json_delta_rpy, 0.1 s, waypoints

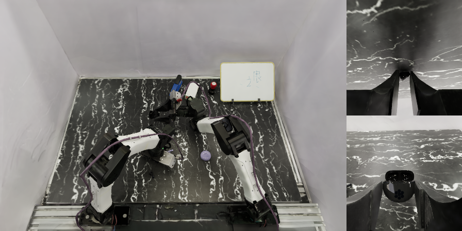R 437 102 109, 0 99 11, 100 0 0, 49. L 274 156 13, 9 20 -98, -91 41 0, 16. Camera -123 31 975, 53 -1 -84, -1 -100 0

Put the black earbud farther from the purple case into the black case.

{"right": {"position": {"x": 0.0, "y": 0.0, "z": -0.3}, "rotation": {"roll": 0.0, "pitch": 0.1, "yaw": 0.0}, "grip": 0.42}, "left": {"position": {"x": 1.7, "y": 1.7, "z": 39.5}, "rotation": {"roll": -0.1, "pitch": 0.4, "yaw": 0.8}, "grip": 0.12}}
